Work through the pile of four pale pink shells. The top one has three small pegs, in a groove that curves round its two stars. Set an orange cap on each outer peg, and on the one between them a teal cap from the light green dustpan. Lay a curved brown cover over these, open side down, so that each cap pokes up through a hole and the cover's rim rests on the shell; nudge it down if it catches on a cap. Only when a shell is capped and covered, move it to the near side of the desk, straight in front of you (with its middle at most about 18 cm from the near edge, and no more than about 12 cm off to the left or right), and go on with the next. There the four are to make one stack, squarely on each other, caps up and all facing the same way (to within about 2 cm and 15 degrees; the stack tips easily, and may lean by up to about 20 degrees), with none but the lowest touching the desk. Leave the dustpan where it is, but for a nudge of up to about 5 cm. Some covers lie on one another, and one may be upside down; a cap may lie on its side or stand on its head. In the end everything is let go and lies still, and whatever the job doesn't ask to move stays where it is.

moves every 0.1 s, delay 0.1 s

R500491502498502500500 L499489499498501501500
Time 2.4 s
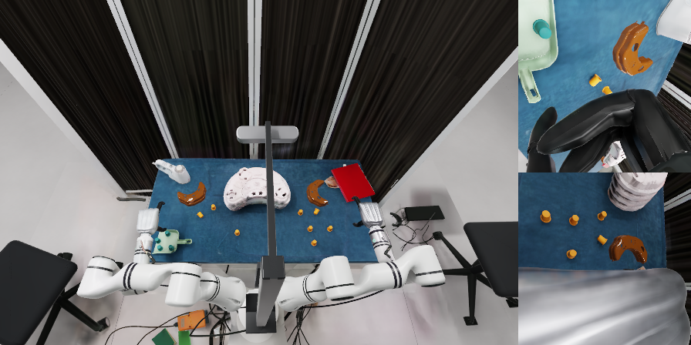C556 R609772377455579542496451587102e621697296 L398777373537577552492447584099e386704296

R499482504497503500500 L499478499496502502500
R496490518494506499487 L495488495491504503483
R494505529491509499487 L492504490486505503483
R490508528492507501495 L491510490487504503493
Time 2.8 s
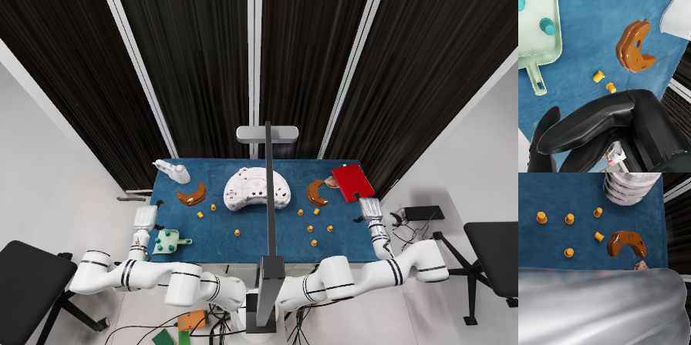C556 R608770383460583539503459591091e620691300 L397774371537583540498457590084e387695298

R490509527493507501492 L492511491489503503485
R492513530492508500491 L492515490488504504485
R488514531492508501500 L491515490487504504495
R488515531491508501491 L490515490487504504485
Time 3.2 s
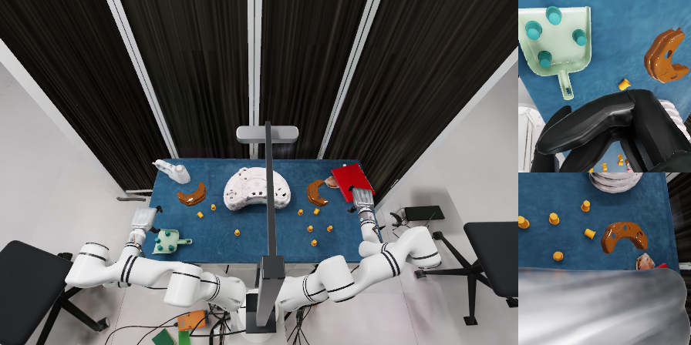C556 R606774393465587534512468594082e618691309 L395778368536589526503471596069e389688300

R487515532491508501491 L490516490487504504484
R489513531492508500500 L490515490488504503495
R488515529492508500493 L488521491489506504489
R487517529491509500492 L485529491489508505489
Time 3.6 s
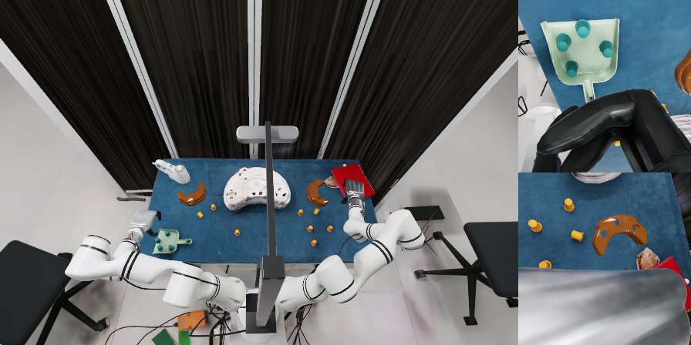C556 R603781407470592526525481595068e610692324 L390786363533594506511490599047e390685304

R487516525492508501500 L487530493491508504500
R486516517493508501500 L487531496496509504500
R487518511492508500500 L487533499499509503500
R485518510492508500500 L487536498500510503500
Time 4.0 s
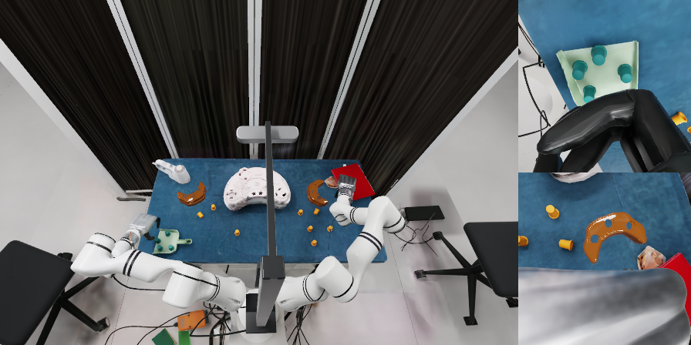C556 R598788414473595518537493593064e600694336 L385798362528596495524498597041e389693307

R490511508495505500500 L491525499500507502500
R485517503493506500500 L495522499499504502500
R483524500490510499500 L497523500499503502500
R481520500493507500500 L499519498
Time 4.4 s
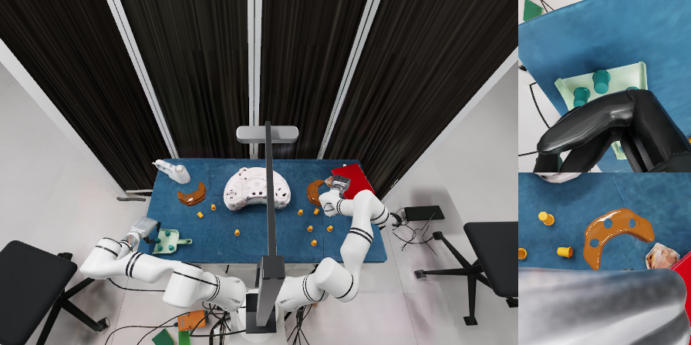C556 R593795416476597510547503588064e590697344 L383808362525597493531499595041e389704308

R485516500494507500500 L499509498
R489516499493507499500 L499502499
R485516500494506500500
R488513500496505500500
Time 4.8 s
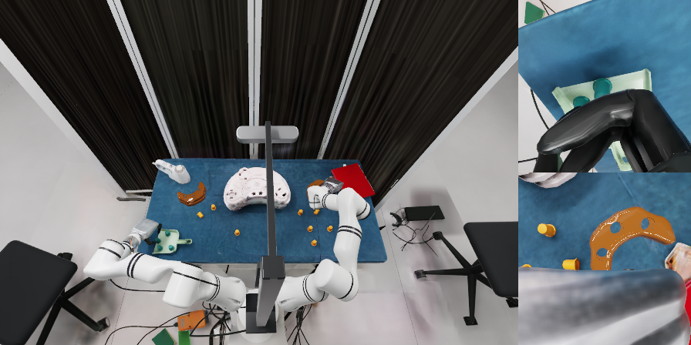C556 R588802416477597503554510583064e581703349 L382810362524597492532500595041e389707308

R493508500498504500500
R496507500
R498507500499502500500
R498508500
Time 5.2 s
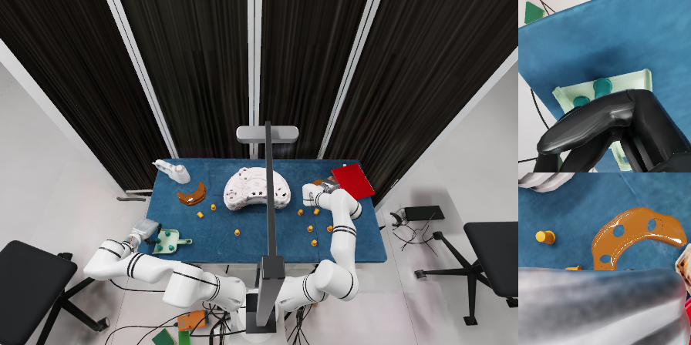C556 R586805416477597502557512581064e577706350 L382810362524597492532500595041e389707308

R498507500498501500500
R498507500
R497507501499502500500
R497506500
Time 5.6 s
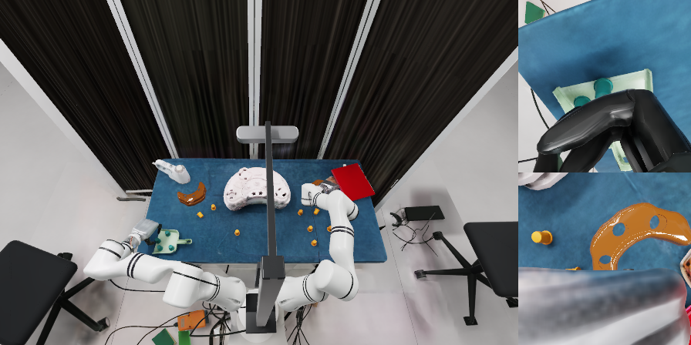C556 R586808416478598500559513580064e575709350 L382810362524597492532500595041e389707308

R498503500
hold
hold
hold
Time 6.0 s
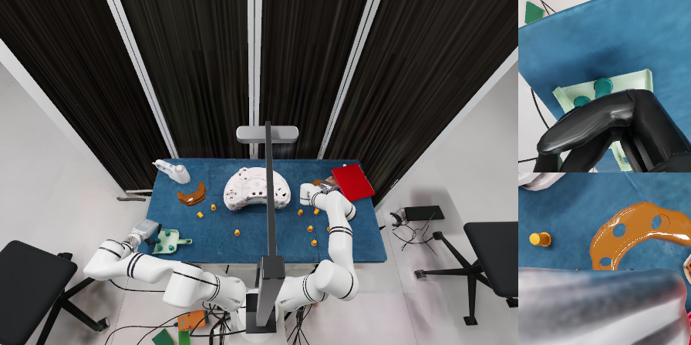C556 R585809416478598500559514579064e574711350 L382810362524597492532500595041e389708308

hold
R500505499500499500500 L500506499
R500510498 L500512498
R501513497500498500496 L501514498
R501512498 L501513499
R501511499 L500511500
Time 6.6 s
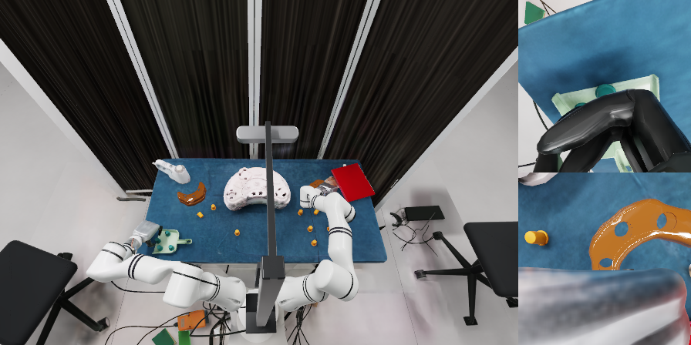C556 R586813415478598499558514580060e573713350 L382815361524597492532500595041e389712308

R500509500 L500509501
R500506500500500500490 L500505501500501500490
R501503500500500500489 L500503501500501500490
R501501500500500500466 L500501500501500500474
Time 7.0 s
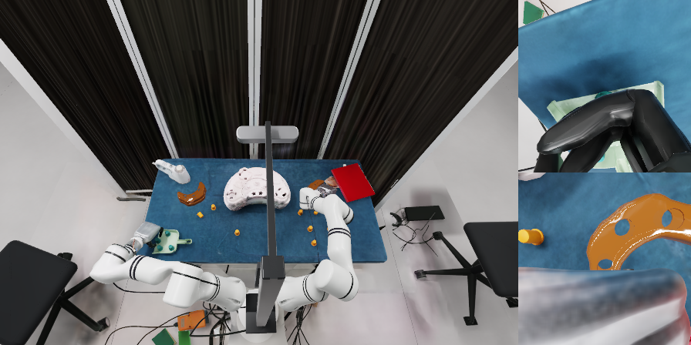C556 R585815415478597500558514580049e573715350 L382818361524597492532500595032e390715308

R501500500500500500470 L501500500500500500478
R501500500500500500484 L500499501500500500495
R500500500500500500484 L499499502500500500495
R498490496500501500484 L500489502500500500495
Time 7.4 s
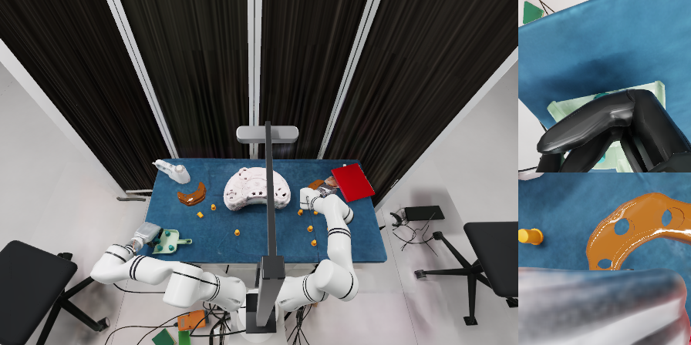C556 R585815415478597500558514580037e573715350 L382818361525597492532500595017e390715308

R495480492 L503478502501501500490
R488483484500503500490 L511476508501502500490
R483492475500504500490 L520480513501502500490
R479497469499503500490 L526482516501503500490
